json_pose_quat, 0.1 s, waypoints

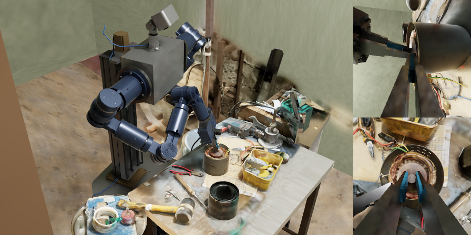R 435 -68 122, 37 10 -92, 27 -96 0, 14. L 402 -29 110, 64 -73 -23, -16 18 -97, 0. Base. Head 5 58. Camera 951 -1453 1295, -38 73 -56, 89 46 0
{"right": {"position": [0.435, -0.068, 0.122], "rotation": [0.026, -0.971, -0.136, -0.194], "gripper": 0.014}, "left": {"position": [0.402, -0.029, 0.110], "rotation": [0.218, -0.277, 0.735, -0.579], "gripper": 0.000}, "base": [0.000, 0.000, 0.000], "head": [0.085, 1.011]}

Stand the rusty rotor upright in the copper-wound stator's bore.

{"right": {"position": [0.434, -0.069, 0.111], "rotation": [0.027, -0.970, -0.137, -0.198], "gripper": 0.000}, "left": {"position": [0.402, -0.030, 0.111], "rotation": [0.215, -0.278, 0.739, -0.575], "gripper": 0.001}, "head": [0.083, 1.006]}
